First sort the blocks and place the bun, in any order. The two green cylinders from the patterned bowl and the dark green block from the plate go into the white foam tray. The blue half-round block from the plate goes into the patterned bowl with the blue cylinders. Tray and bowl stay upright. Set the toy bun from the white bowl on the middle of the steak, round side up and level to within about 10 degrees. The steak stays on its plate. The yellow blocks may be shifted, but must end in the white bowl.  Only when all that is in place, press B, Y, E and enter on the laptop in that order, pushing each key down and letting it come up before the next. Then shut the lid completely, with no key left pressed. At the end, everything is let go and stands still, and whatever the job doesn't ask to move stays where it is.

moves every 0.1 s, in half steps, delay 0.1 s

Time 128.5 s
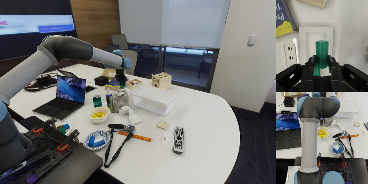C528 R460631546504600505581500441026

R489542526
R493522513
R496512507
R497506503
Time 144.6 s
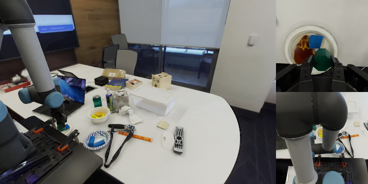C528 R374642427494599491587500450035

R570386603501508498490
R577384615501508498490
R563410591500506500490
R564408595500506500490
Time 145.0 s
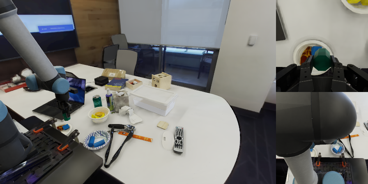C528 R381630438494599491585500448035

R567406598500508500490
R573398608502508501490
R579392618502510499490
R562414593502508499490
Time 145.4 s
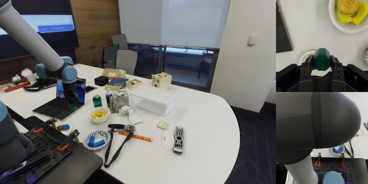C528 R389619450494599490584500445035

R564412595502508499490
R565408598500508500490
R572400610500508500490
R558420588
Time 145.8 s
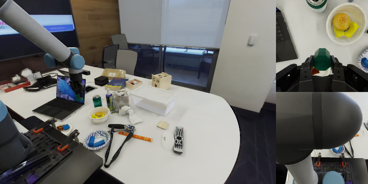C528 R398608462494599491582500442035

R539442562
R522466535
R510482517
R504490507
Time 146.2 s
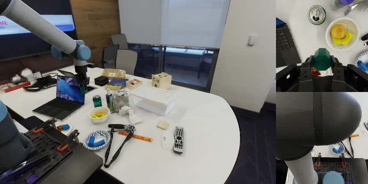C528 R403601471493599491580500440035

R501496504
hold
hold
hold
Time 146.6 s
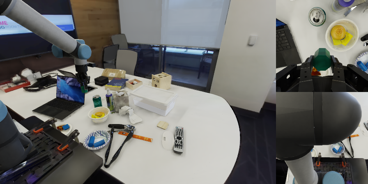C528 R404600471493599491580500440035

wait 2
R503500505
R516502525
R533506554
R555510589
R578518622
R599530652
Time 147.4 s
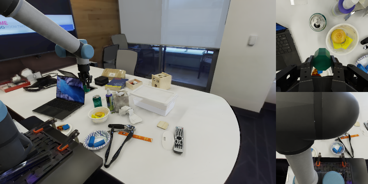C528 R407600477493599491580500440035

R615542675
R626558688
R632576696
R633592694
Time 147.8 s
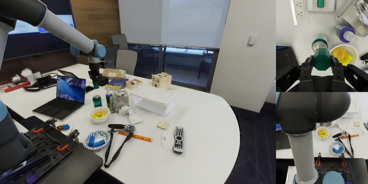C528 R420605497493599491580500440035

R631606687
R623616675
R614622656
R601624636
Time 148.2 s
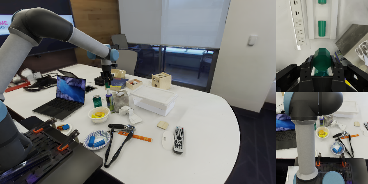C528 R435616520493599491580500440035

R588620614
R573610592
R556592569
R541570548
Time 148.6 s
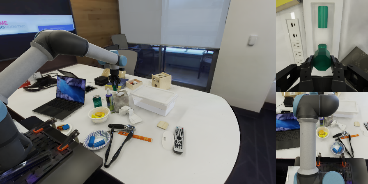C528 R446631536493599491580500440035

R526546527
R515528514
R509514506
R506508502
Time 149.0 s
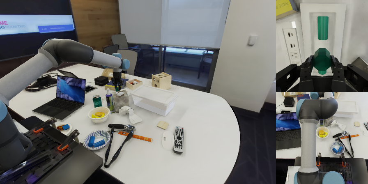C528 R450637540493599491580500440035

R504504499
R504502499
hold
hold
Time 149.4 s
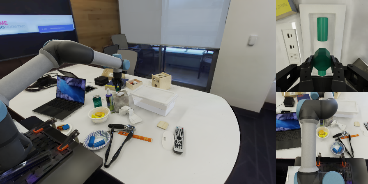C528 R450638540493599491580500440035

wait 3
R498508499
R498516499
R498522499
R498526499
R498526499
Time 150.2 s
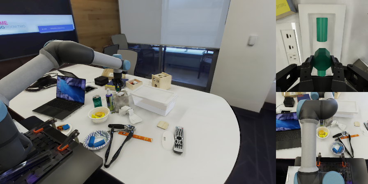C528 R451639540493599491580500440035

R498526499
R498524499
R498524499
R498522499
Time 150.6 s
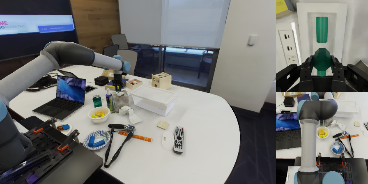C528 R451642540493599491580500440035

R498520499
R498516499
R498516499
R498514499
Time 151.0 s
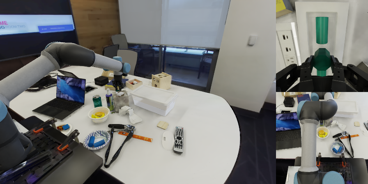C528 R451644540493599491580500440035

R498514499
R498514499
R498512499
R498512499
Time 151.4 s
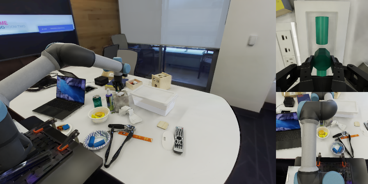C528 R451645540493599491580500440035

R498512501
R499512502
R499512502
R499510502
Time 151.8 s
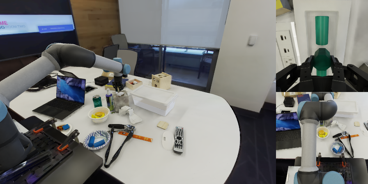C528 R450646540493599491580500440035

R499510502
R499508502
R499508502
R499506502
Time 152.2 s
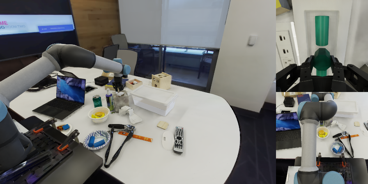C528 R450648540493599491580500440035

R499504502
hold
hold
hold
R499502502502502501515
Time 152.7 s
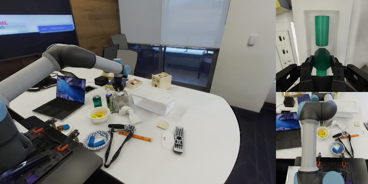C528 R451648540493599491580500440035

R499500502500502500515
R498500499500502500515
R499500498500500500515
R499500498500500500513
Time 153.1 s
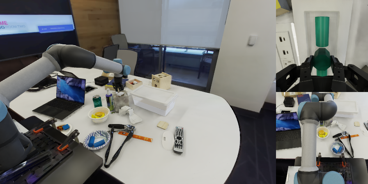C528 R451648540493599491580500440044

hold
hold
hold
R501496502
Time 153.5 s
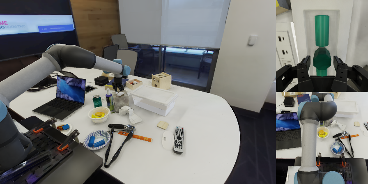C528 R450649540493599491580500440050

R501494502
R501494502
R501496502
R501478502
R501464502
R496438493500504500500
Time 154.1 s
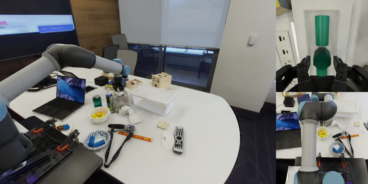C528 R450648540493599491580500440050

R490418485500506500500
R469406459501522498500
R451398433501536498500
R433396410501548496500
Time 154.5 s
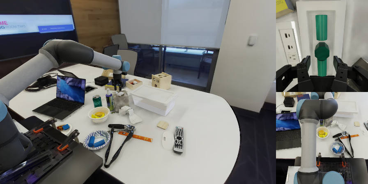C528 R449639538493599492578500437050

R422396395499558496500
R415396384499562496500
R409396381499564496500
R427422408501550498500
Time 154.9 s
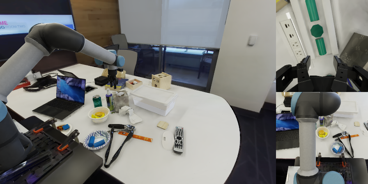C528 R441626527494600493562499421050

R427422406501550498500
R426420406501552496500
R418412396501556496500
R412406388499560496500
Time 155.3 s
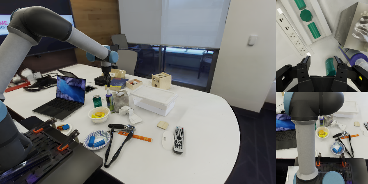C528 R433615515494600495543498410050

R409402383499564496500
R407400380499564496500
R406398378499566496500
R427424406501550496500
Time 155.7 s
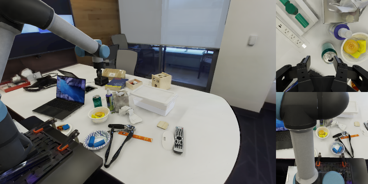C528 R422603502495600497518498402050

R427424406501550496500
R449448435501536498500
R464466455501524498500
R478482474500514500500
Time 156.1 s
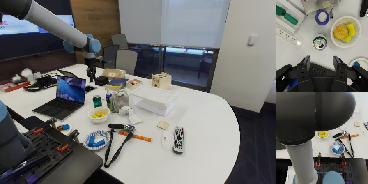C528 R414593491496600498497498400050

R485494486498506499500
R490500491
R493502496
R495504497
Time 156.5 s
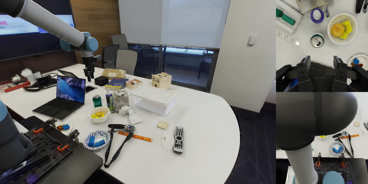C528 R412591488496600499493498400050

R496504499
hold
hold
hold
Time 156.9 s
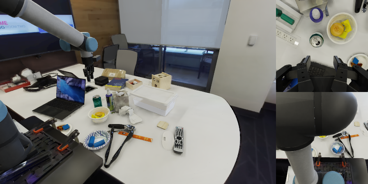C528 R412591488496600498493498400050

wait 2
R499510498500502500500
R490532489500508500500
R475564477500516500500
R457602458501526498500
R436638436501536498500
R416664410501544496500
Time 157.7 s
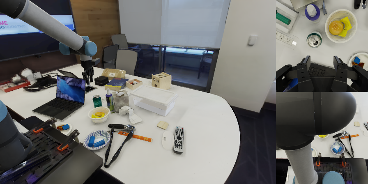C528 R409598486496600498487497401050

R400678385501552496500
R386678358501556496500
R377668337501560496500
R404624369501546496500
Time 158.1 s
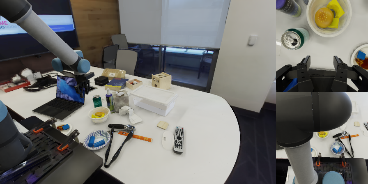C528 R398619473497600499467498406050

R402606361501546496500
R403590357501546496500
R401578348501546496500
R407564349501544496500
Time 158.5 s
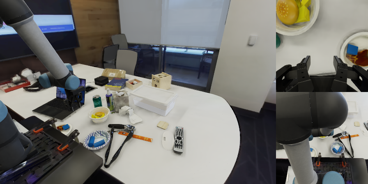C528 R386634456499600499449499414050

R419546367501538498500
R440530397501530498500
R462516432501520498500
R477508461500512500500
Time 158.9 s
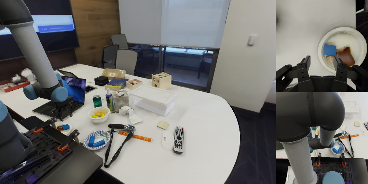C528 R376640440500600500436500424050

R489502480500506500500
R494500490
R497500497
hold
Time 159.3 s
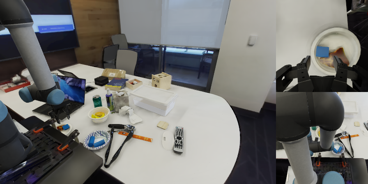C528 R374641436500600499433499426050

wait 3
R502508501497504495500
R502516501492506492500
R500524500489510487500
R500526500487510486500
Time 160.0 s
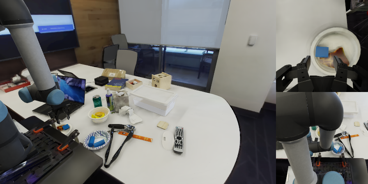C528 R373642436501600499432500427050

R500526500488510489500
R500526500490508489500
R502524501492506492500
R502522501493506494500
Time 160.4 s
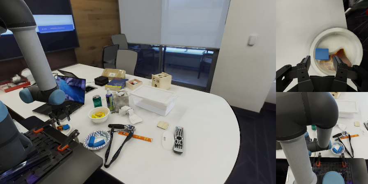C528 R373645436506600494429500430050

R502522499493504494500
R502520499495504495500
R502516499495504497500
R502514499
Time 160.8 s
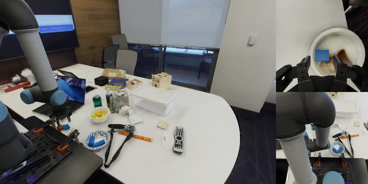C528 R373647436508599491427500431050

R502512501
R502512501
R502512499
R502512499
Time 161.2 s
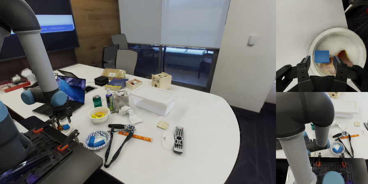C528 R373649436509599490427500432050

R502510501
R502510501
R502510501
R502510501
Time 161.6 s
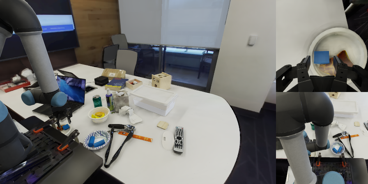C528 R373650435509599490427500432050

R502510501
R504508501
R504508501
R504508501
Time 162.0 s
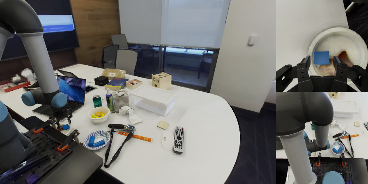C528 R373651435509599490427500432050

R504508499
R504508499
R504506501
R504504501
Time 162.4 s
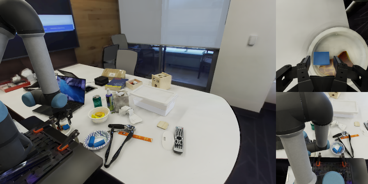C528 R373652435509599490427500432050

R504502501
hold
hold
R502500501501500498460
R502500501501500498460
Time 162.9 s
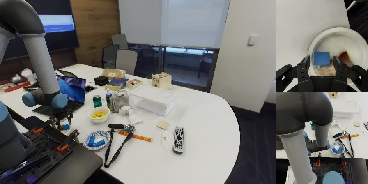C528 R374652435509599490427500432050

R500500500500500500460
hold
R498500499500500500463
R498500499500500500467
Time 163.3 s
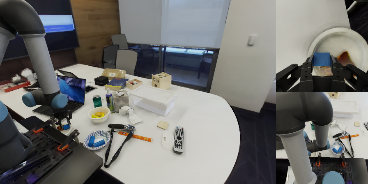C528 R374652435510599490427500432033

R498500499500500500467
R498500499500500500467
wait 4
R500488500
R501474498
R500454500
R500438500
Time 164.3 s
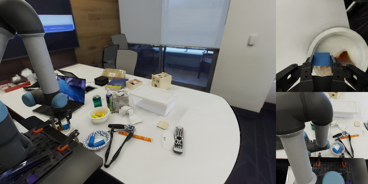C528 R374651435510599490427500432033

R500418500503496503490
R500402500508492508490
R499388502515484514490
R501376502521480522490
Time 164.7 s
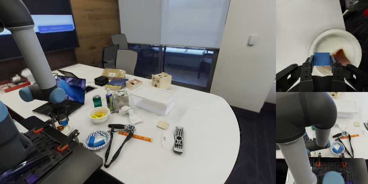C528 R373642435508599491428500431033

R502402501518482519490
R502432501513488514490
R502460501508492508490
R502480499505496503490
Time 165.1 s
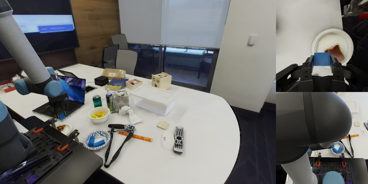C528 R373630436501600498433500426033

R502490499
R502494499
R502498501
hold
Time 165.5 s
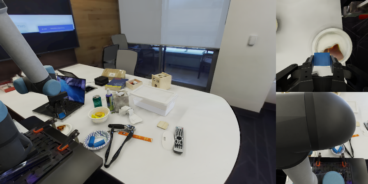C528 R373628435500600500434500425033

hold
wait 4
R510502501
R537506499
R580510496
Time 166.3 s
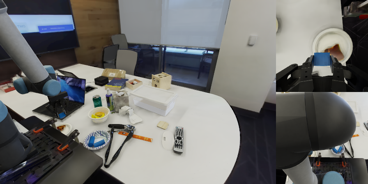C528 R374628436500600500434500425033

R627516488
R672522475
R708528456
R731532433
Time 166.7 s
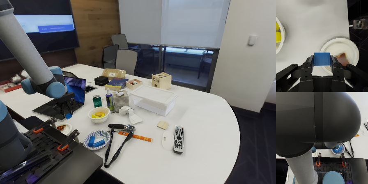C528 R387630434500600500434500425033

R741536408
R686528421
R678528404
R664528394
